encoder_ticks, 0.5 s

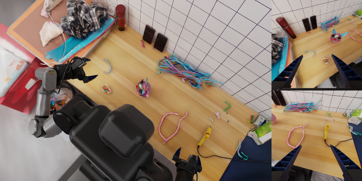R joints 50 -28 -13 -129 107 -31 41, 233 -327 133, 76 21 -61, 27 -96 1, 102. L joints 32 24 56 -124 -87 -78 -36, 238 414 251, 74 -31 -59, -39 -92 -1, 102. Camera 6 -101 1473, 23 18 -96, 64 -77 1
2615,1725,1900,581,3260,1698,2515,102,2416,2326,2681,633,1054,1166,1643,102

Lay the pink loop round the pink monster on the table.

2615,1725,1900,581,3260,1698,2515,102,2335,2447,2577,643,1053,1169,1687,102
